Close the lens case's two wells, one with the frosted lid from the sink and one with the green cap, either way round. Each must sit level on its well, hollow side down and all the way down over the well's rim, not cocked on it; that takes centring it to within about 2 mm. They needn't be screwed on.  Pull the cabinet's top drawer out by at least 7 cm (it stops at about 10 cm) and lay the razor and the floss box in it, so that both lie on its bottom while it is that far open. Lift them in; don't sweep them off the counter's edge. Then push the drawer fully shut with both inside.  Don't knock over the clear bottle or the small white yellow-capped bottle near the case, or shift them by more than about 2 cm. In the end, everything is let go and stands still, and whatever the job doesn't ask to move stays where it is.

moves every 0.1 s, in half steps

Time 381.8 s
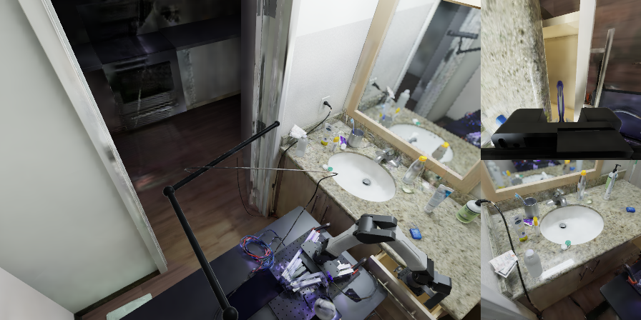C546 R682800366534591524421541454015

R510496494506500495490
R509490492503500495490
R509488492502500493490
R509488492
R508488491
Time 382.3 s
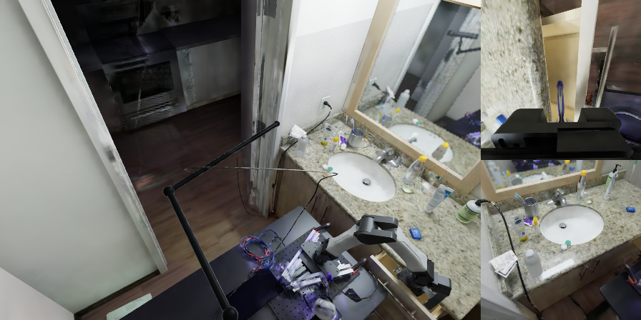C546 R682801366534590525422543454015

R508490491
R508490493
R507490496
R509492498
R507492496
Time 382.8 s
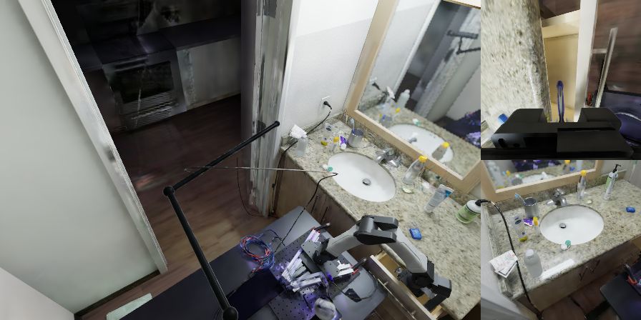C546 R682800365535590526422544455015

R507492496
R506494498
hold
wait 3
R508512506
R515524511
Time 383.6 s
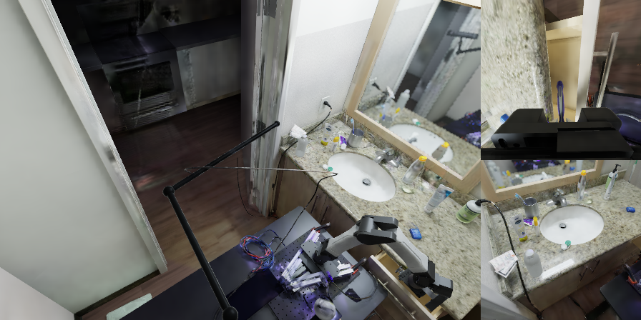C546 R683800365537589525423545454015

R518536511
R515544511
R509548513
R503550513502504506490
R499552514502504506490
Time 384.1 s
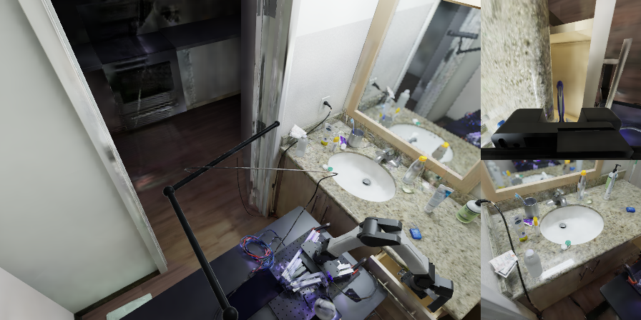C546 R687804364539589525425546453015

R493556517504504507490
R486548517504504510490
R486538517504504510490
R485528516504504510514
R485526516502504509511
